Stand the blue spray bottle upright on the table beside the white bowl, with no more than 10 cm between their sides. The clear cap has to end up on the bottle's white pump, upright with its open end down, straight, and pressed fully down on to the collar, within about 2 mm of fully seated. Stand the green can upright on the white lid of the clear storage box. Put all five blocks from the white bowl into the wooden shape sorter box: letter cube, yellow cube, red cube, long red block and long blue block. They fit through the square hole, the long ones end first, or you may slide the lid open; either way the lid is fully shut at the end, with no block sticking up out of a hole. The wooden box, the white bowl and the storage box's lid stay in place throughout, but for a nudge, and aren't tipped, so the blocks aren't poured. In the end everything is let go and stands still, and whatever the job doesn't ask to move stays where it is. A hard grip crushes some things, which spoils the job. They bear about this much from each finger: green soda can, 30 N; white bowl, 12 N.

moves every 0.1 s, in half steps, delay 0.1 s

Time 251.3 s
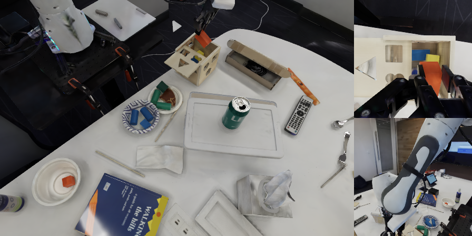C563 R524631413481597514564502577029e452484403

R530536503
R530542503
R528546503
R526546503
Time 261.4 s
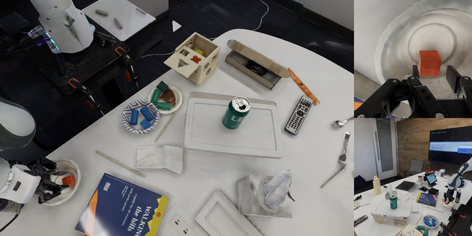C563 R407673277520597511461497592044e370516333

R498528496492498504500
R496520496492498504500
R494516492492498504500
R494514492492498504460
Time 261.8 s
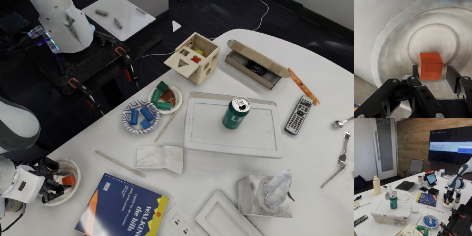C563 R407675277520597511461497592044e370518332

R496514492494498504460
R496514494494498504460
R496514494494498504469
R490494498494498504471
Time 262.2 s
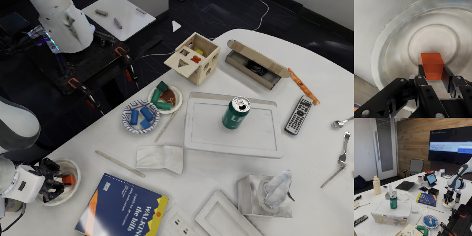C563 R407675277520597511460498592029e370518332

R486472501494500504471
R484442503496502502471
R484414509
R488396505
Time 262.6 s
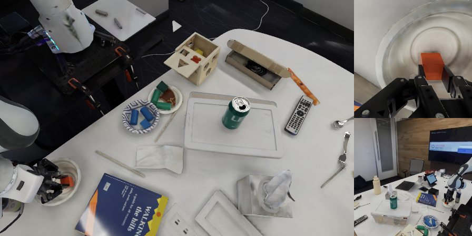C563 R406673276519598509460500591029e370516333

R492388504
R495414512
R497442518
R501468524506500500490
